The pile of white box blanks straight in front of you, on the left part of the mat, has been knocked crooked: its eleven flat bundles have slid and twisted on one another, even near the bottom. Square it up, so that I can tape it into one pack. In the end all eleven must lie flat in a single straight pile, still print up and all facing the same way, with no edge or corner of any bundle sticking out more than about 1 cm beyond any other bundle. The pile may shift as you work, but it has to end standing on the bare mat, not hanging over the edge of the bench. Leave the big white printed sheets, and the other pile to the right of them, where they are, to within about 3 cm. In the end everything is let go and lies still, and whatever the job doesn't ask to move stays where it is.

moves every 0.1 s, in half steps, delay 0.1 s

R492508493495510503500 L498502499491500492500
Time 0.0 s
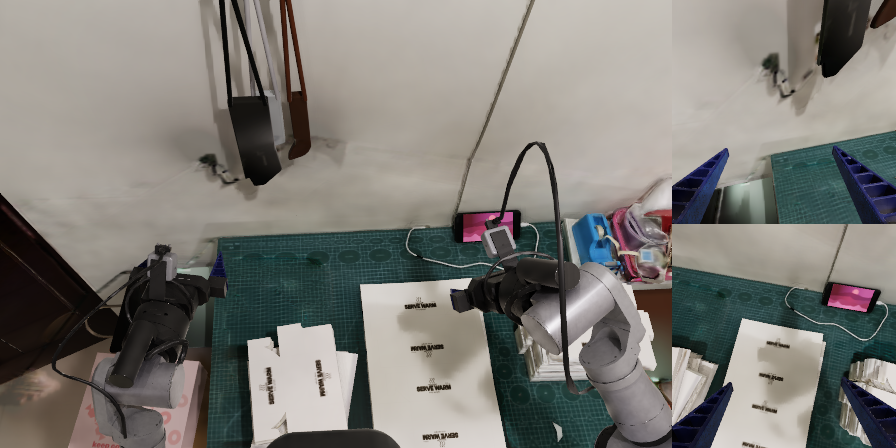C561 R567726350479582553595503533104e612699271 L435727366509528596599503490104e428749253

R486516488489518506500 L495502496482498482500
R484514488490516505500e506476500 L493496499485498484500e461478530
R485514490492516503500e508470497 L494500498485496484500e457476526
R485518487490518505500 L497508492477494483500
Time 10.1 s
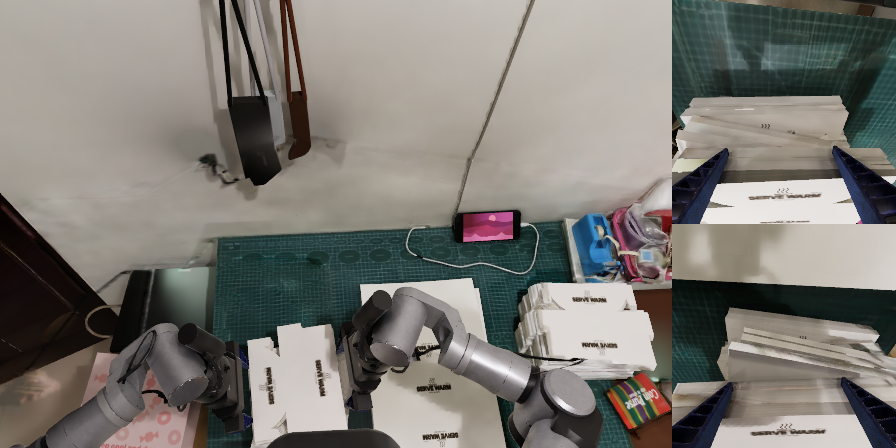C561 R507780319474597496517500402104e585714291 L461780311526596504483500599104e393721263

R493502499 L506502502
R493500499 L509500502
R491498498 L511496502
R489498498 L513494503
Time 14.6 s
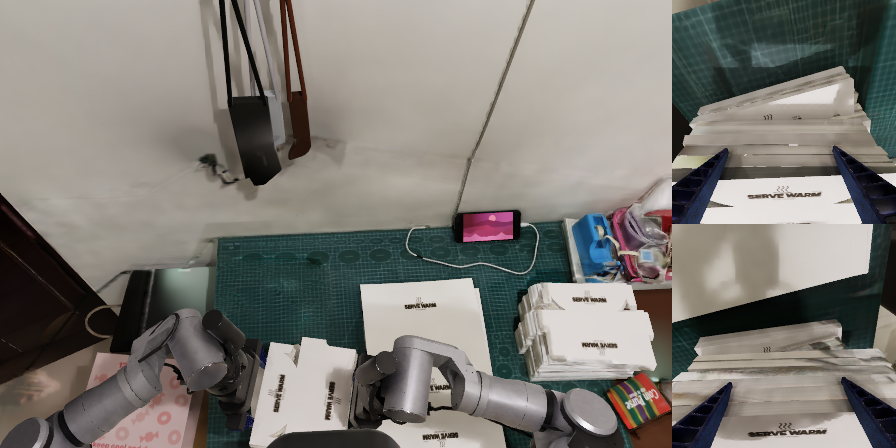C561 R511780305477597503487500401104e593716284 L466780311522597497513500599104e397717272

R481492497500498506500 L524494494500502494500
R481492497500498506500 L524494494501502493500
R481492497500498506500 L524494494501502493500
R481492497500498506500 L524494494499502492500
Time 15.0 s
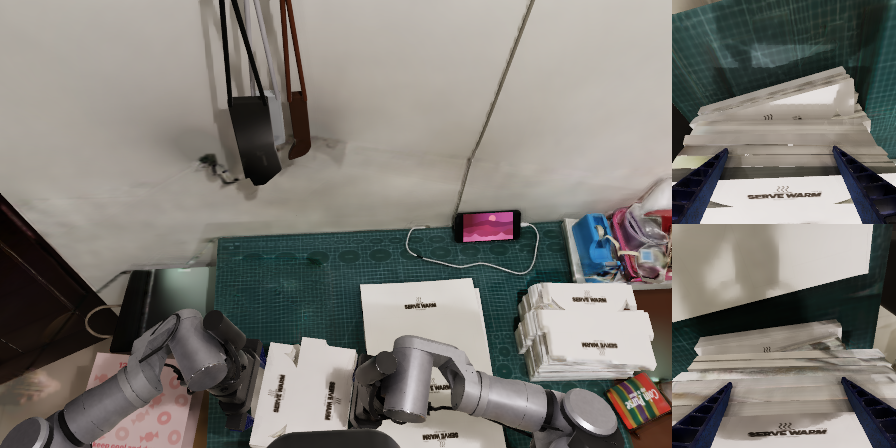C561 R511780305477597503487500401104e593716284 L466780310522598497513500599104e398717272

R481492497500498506500 L524494494498502493500
R481492497500498506500 L524494494498502493500
R480492496500498506500 L522494493498502493500
R480492493500498506500 L520494489500502494500
R491496492500500506500 L511500491501502493500
R501498493500500506500 L500506497501502493500
L500504497
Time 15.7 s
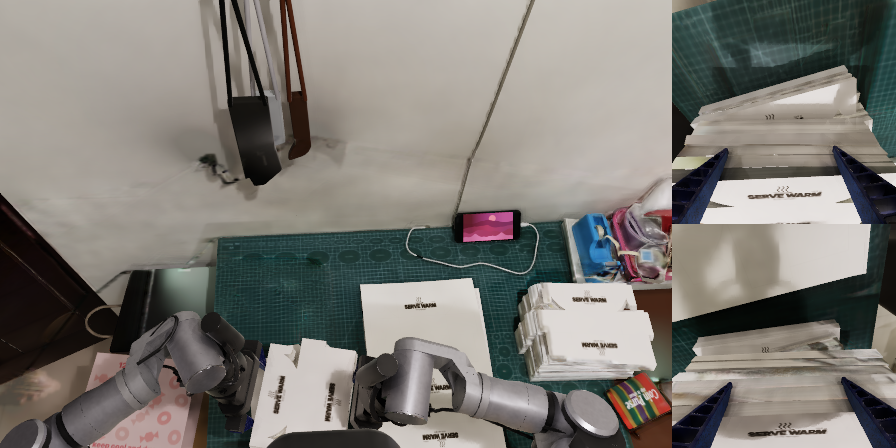C561 R511780304476597503487500401104e594716283 L466780310524597497513499599104e397717271

R507506498 L492508501
R516514500 L486514504
R516522500 L483524504
R510526501 L487528502
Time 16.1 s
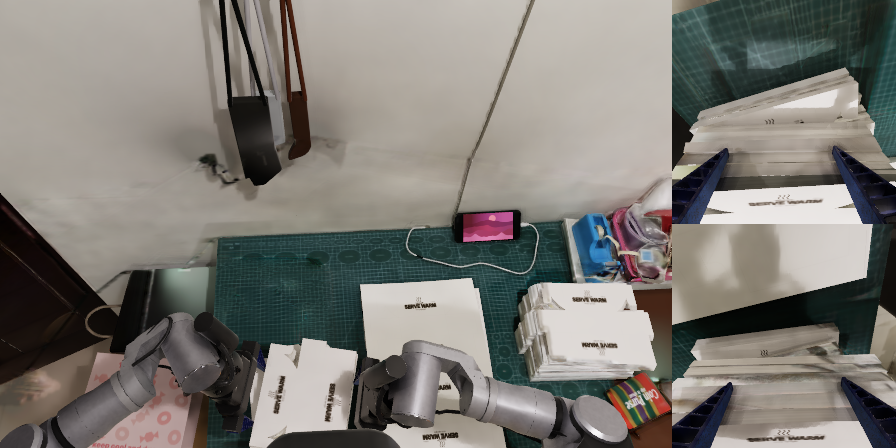C561 R512782304474597503488500401104e597716281 L465782310526597497514499599104e396718269

R504530498 L493530499
R503530497 L496530499
R498530499 L501532498
R496528499 L504532498
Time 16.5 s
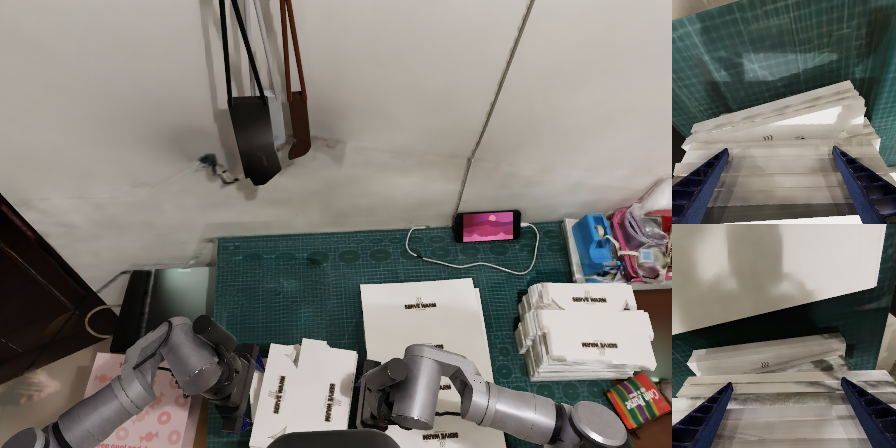C561 R513787304474597504487500401104e597718279 L464787311526597497514499599104e396719268

R487518500 L512520495
R482508500 L517508496
R479496503500500503500 L523498498
R475490505 L525492498
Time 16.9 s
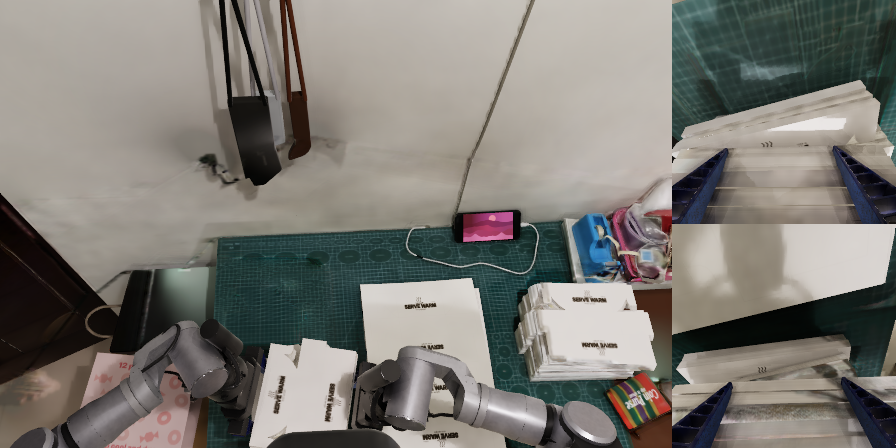C561 R511790304475597503487500401104e594721279 L466791310525597497513500599104e398721268

R470486504 L528490498501502496500
R469486508502490504500 L520490496501496493500
R464486514502484507500 L514490493501488493500
R464488511503488508500 L514490496501492493500
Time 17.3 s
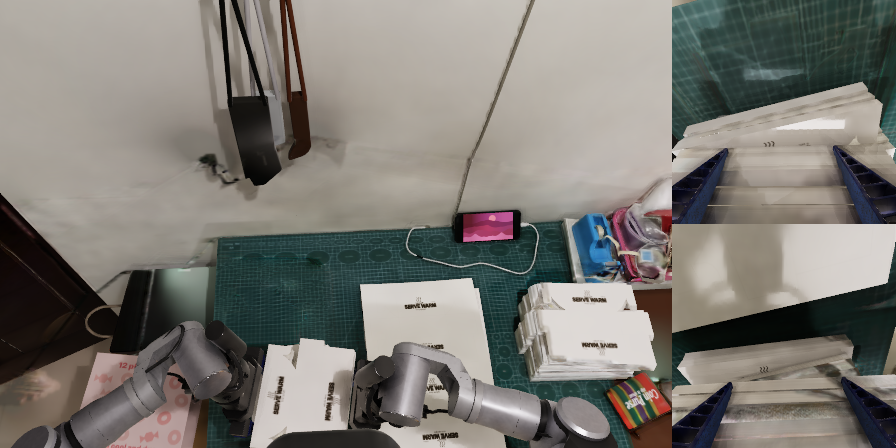C561 R511790305477597502490500401104e592721281 L465790309523597497510501600104e398722268

R465488510501490508500 L515490497501494493500
R461488511501486508500 L513490498502490494500
R461488511501486508500 L513490498504492493500
R464488508501488508500 L514490499504492493500
